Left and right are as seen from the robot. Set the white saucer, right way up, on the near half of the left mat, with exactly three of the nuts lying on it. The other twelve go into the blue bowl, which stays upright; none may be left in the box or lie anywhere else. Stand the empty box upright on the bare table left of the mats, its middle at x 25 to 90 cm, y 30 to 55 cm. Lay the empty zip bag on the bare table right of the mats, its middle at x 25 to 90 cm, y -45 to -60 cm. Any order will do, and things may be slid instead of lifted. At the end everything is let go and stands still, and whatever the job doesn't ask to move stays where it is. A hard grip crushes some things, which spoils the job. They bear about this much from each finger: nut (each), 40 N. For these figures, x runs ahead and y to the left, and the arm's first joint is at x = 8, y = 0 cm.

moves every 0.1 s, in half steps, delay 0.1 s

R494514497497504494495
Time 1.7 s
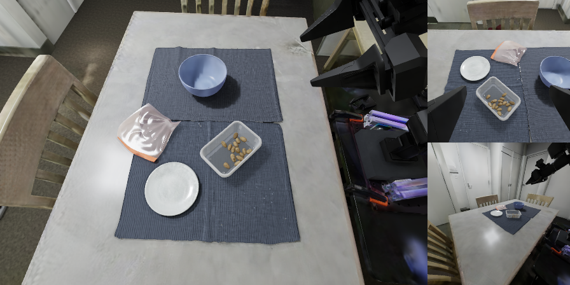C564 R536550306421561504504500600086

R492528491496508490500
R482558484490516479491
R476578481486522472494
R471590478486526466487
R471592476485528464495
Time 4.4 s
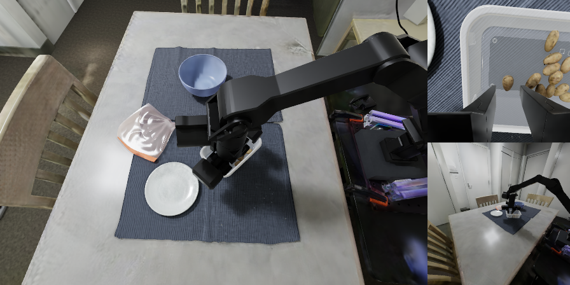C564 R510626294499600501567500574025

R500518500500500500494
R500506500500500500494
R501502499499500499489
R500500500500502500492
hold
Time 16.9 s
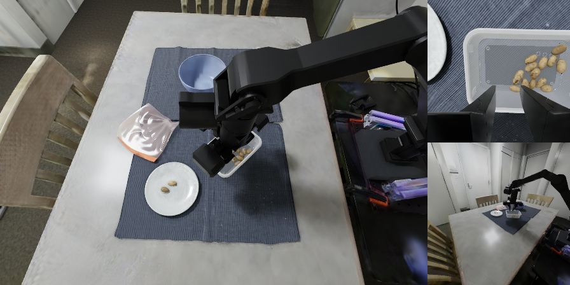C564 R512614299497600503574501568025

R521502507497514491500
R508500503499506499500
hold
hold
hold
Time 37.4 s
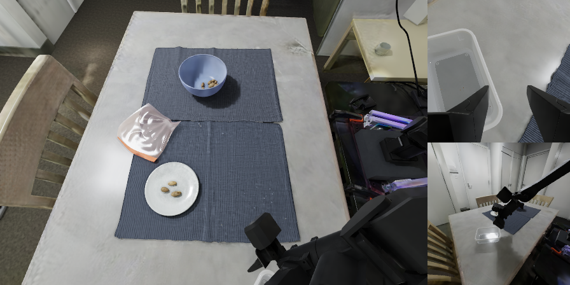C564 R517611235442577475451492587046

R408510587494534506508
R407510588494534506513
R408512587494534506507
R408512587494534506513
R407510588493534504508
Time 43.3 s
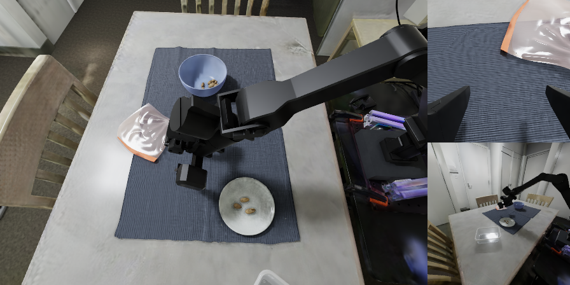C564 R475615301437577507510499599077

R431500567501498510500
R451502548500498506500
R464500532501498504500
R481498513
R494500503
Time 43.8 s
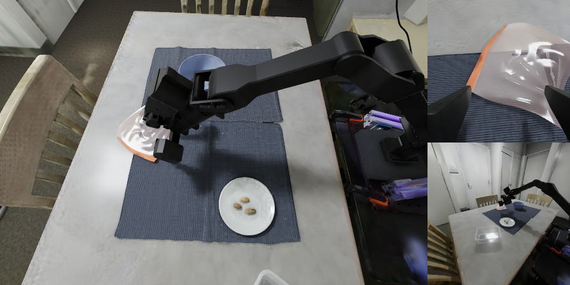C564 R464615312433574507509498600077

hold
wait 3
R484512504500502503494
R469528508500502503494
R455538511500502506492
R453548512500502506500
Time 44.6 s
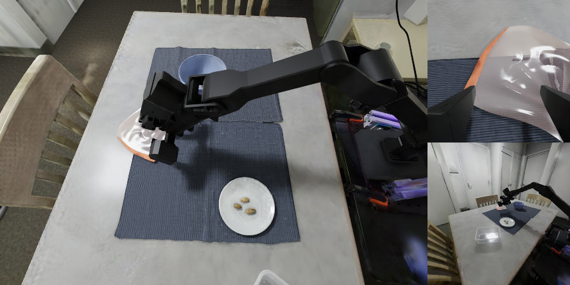C564 R459620313432573507509498600070

R473544510
R493538501
R518518499500500494500
R540512498497500486500
R569514499497500472500
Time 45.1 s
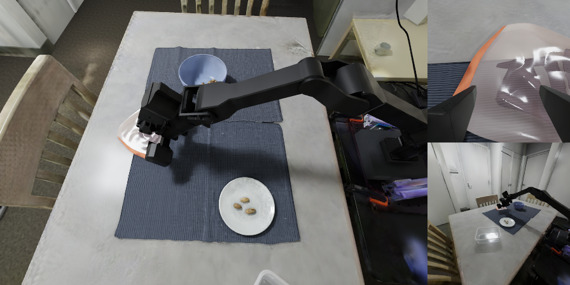C564 R458626314432573508510499600066

R588514498498500463500
R596516498496500462500
R599514498496500462500
R596512498496502462500
R598510500496504462500
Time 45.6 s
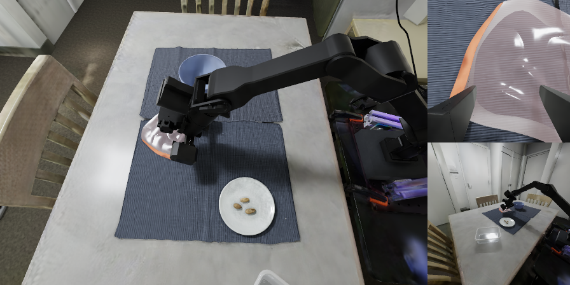C564 R478627313455589505510499599066

R595512497495514463500
R593512498493524465500
R589510497492530466500
R586510497490534467500
R588510498490536473500
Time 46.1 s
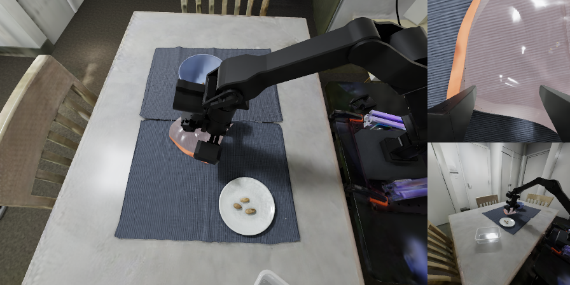C564 R500628313483598505526500597066

R589508500492536480500
R592508500494538489500
R593508498496538493500
R592506500499538496500
R593508498500538497500
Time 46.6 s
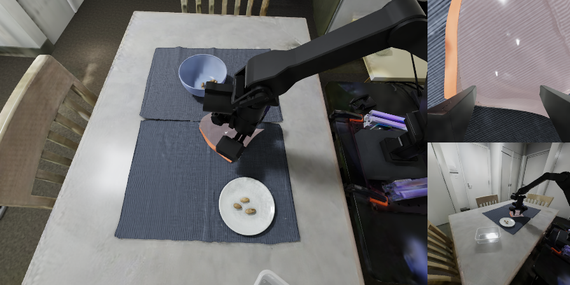C564 R522628313496600503555500583066

R581506500499534499500
R569504499499528499500
R537490498499532499500
R514478497499540499500
R487476481496558501500
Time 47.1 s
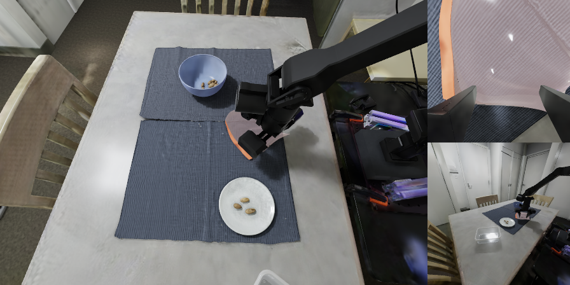C564 R538627313498600503580499560066

R476480462496568501500
R471488453496572501500
R474492453494572500500
R479496464494556500500
R483496474497542500500
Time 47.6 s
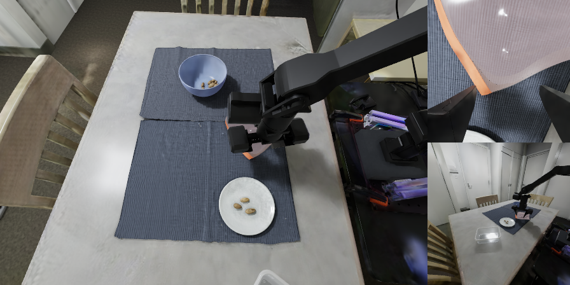C564 R532624303499600501600501506066

R489498483499524501500
R494498489500514500500
R499500496500508500500
hold
hold
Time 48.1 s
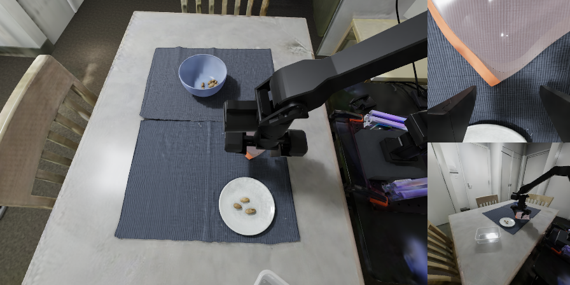C564 R531624301499600501600501494066

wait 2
R487512496
R472524491
R479528501
R494524514
R505512534
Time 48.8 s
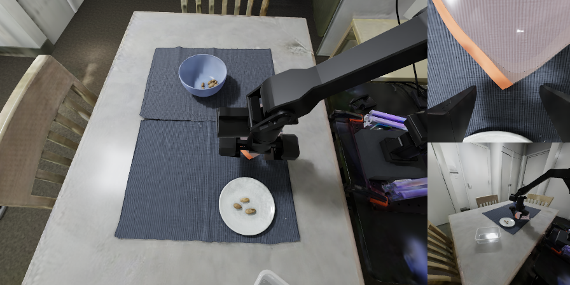C564 R528628301499600501600501493066

R508506545
R520502572
R530500594
R528500609
R523500615
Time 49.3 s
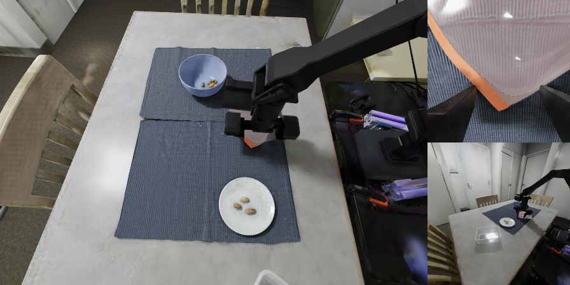C564 R532629318499600501600501493066

R514500618
R511500618
R509498617
R509500617501500499500
R509498617
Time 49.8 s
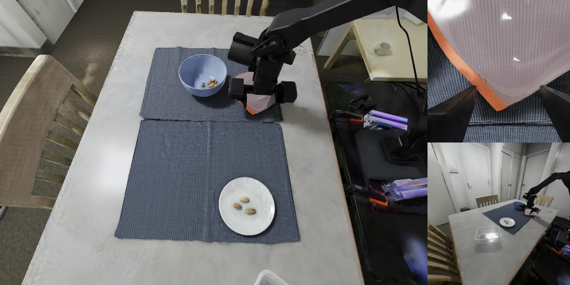C564 R535629347499600500600501493066

R509498617
R509498617
R509496620
R509498615503498500500
R509498615
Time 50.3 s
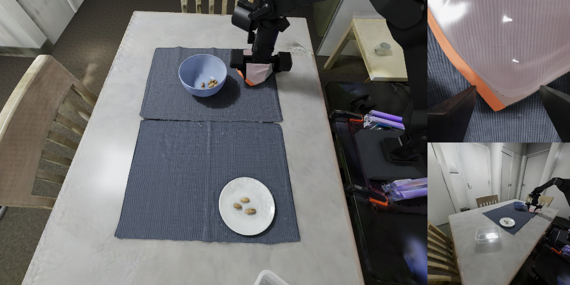C564 R537629376499600501600501493066

R509498601511500500500
R507498588518500499500
R505498576525500497500
R503496575528500497500
R504488547523500497500
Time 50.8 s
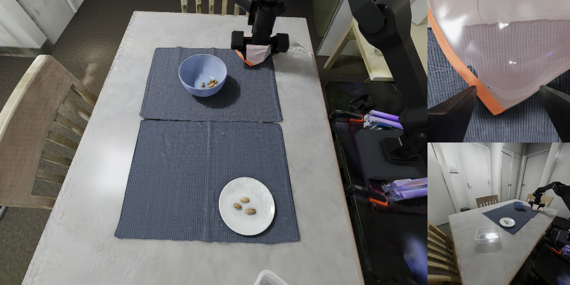C564 R539629401500599517600501494066

R503476523513502499500
R505478528513494499500
R506486550517486500500
R512494569521478499500
R515496581524476496500
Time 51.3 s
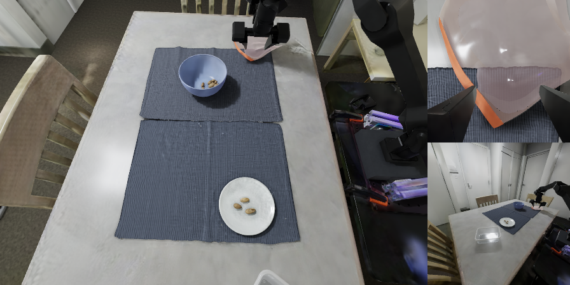C564 R541625412498595530600501502066

R511510562517482497500
R507526538509490497500
R518524524
R535514527
R556510537
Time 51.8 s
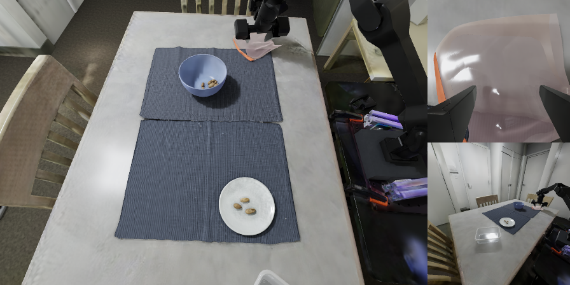C564 R543627422496592538599500511066

R570508543
R574508545
R573506543
R570506543
R570506543
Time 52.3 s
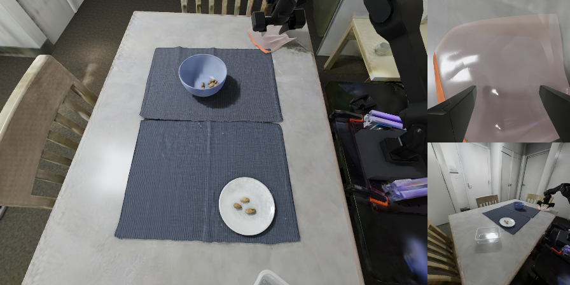C564 R560628433496592538599500511066

R552506530
R537504520
R517506509
R508506503
R503506500
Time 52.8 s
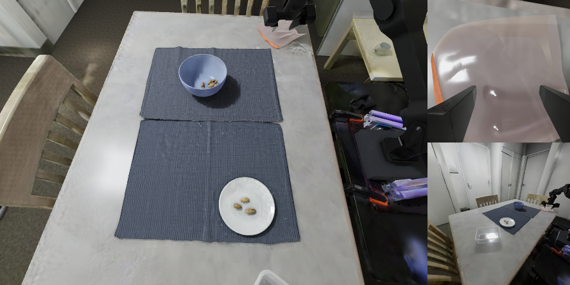C564 R569628439496592538599500511066

R501504501
R503506500
R503506500
R501506499
hold
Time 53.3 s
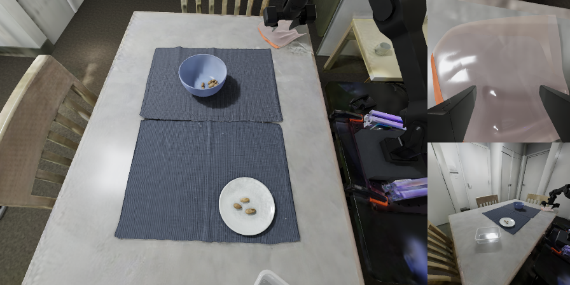C564 R569628439496592538599500511066

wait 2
R501486499
R500468497501498499500
R497444491503488500500
R490424487504478501500
R476416459504468501500
R464416435503462500500
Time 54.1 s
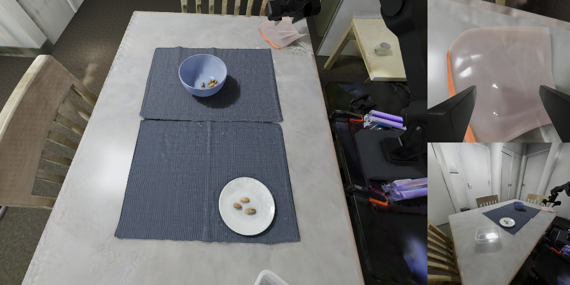C564 R569617435492593537597499523066

R456426415503460500507
R453430409503458503507
R454434408503458503508
R453432409503458500500
R454430410504460501505
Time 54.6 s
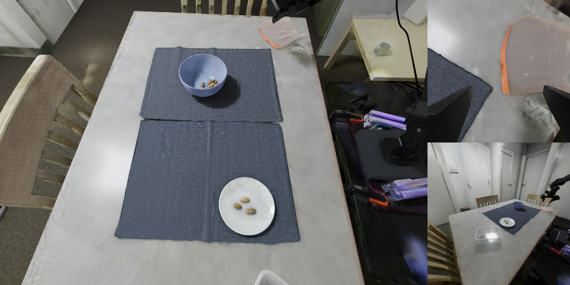C564 R558600413479592532583499556076

R453432409504460501500
R454434408503460503506
R454432408501460501500
R463442422501466501505
R468448436504470501500
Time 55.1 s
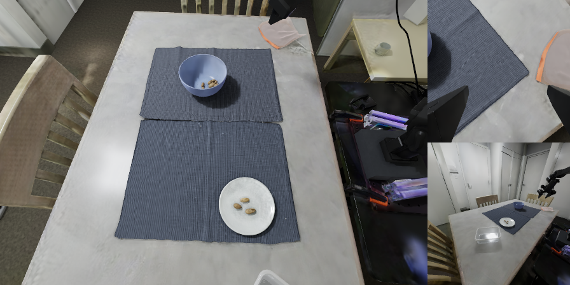C564 R547585391469592524560499580083

R478462457503480503500
R485474473503488503500
R490484487501494501500
R497490497
R499490499
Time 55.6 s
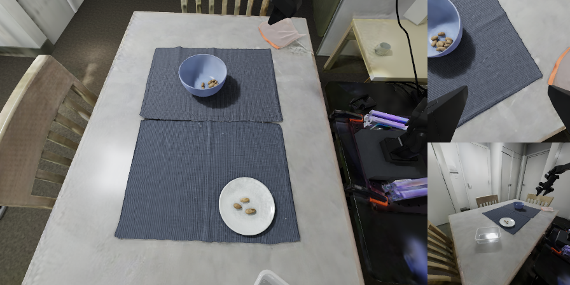C564 R544581384466592521551499586084

R499494499
R497492500
R497490500
R500494500
hold
hold
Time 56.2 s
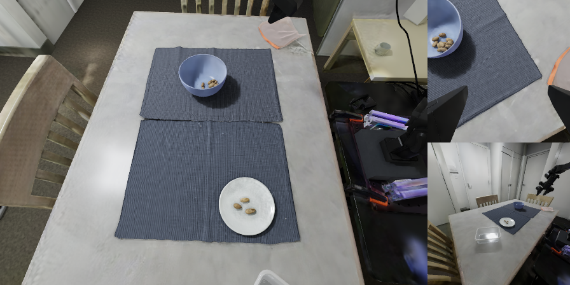C564 R544580385466591522551499586084

hold
hold
hold
hold
hold
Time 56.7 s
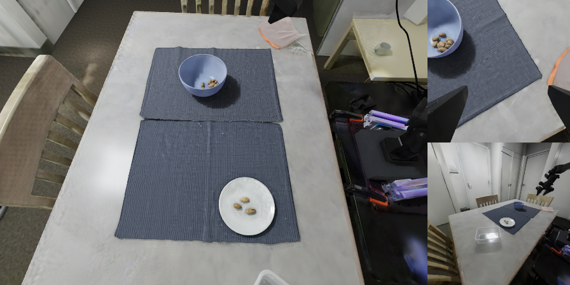C564 R544580385466591522551499586084

hold
hold
hold
hold
hold
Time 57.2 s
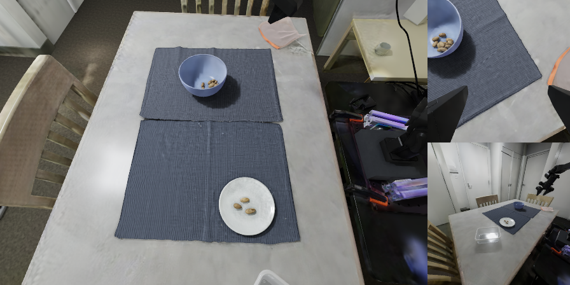C564 R544580385466591522551499586084

hold
hold
hold
hold
hold
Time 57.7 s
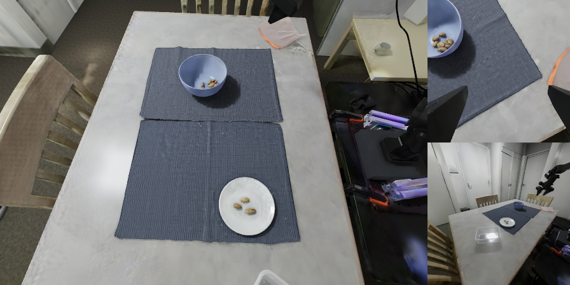C564 R544580385466591522551499586084

done
